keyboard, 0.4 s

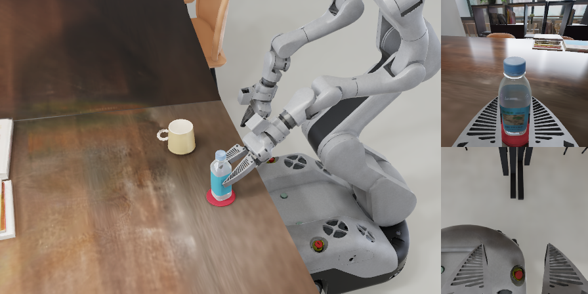R 109 1625 2057, -28 96 -7, -28 -1 96, 119. L 4 1324 1480, -76 48 -43, -49 0 87, 58. Base. Camera 1408, 0 63 77, 100 0 0

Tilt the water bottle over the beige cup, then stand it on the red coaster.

L> a1 f3 s1 z33
